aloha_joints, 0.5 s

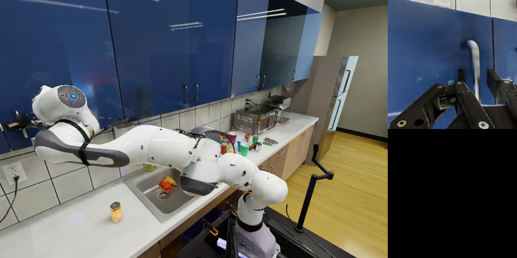R joints -86 -51 104 -63 35 150 13, 581 664 665, 83 40 -39, -43 90 0, 33. Camera -299 621 907, 68 -62 -38, -67 -74 0
[-1.493, -0.890, 1.809, -1.107, 0.611, 2.612, 0.229, 0.38]

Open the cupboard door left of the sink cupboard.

[-1.484, -0.883, 1.805, -1.116, 0.608, 2.611, 0.225, 0.38]
